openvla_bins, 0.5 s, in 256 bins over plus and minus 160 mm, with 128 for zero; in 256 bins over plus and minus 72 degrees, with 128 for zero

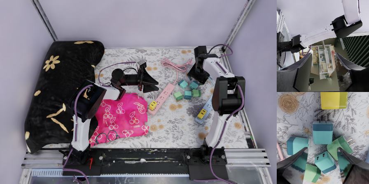R 341 -68 1070, 26 20 95, 78 53 -33, 53. L 85 -33 869, 99 -2 -15, -13 -57 -81, 43. Camera 964, -1 -51 -86

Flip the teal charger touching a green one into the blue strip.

130 132 139 124 124 130 159 128 128 128 128 128 128 130
